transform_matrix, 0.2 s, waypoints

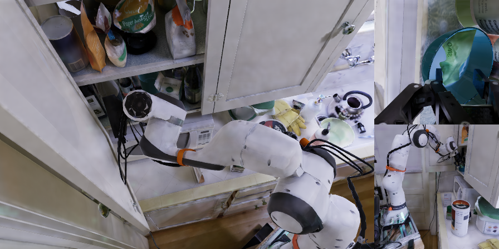R 748 103 414, 48 -18 -86, 80 -32 51, 42. Camera 223 304 1314, 35 -29 -89, -64 -77 0
matrix: 0.367 0.799 0.477 0.748 0.930 -0.318 -0.183 0.103 0.006 0.511 -0.860 0.414; gripper: 0.042

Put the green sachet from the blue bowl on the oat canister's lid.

matrix: 0.351 0.827 0.440 0.756 0.936 -0.308 -0.167 0.105 -0.003 0.471 -0.882 0.398
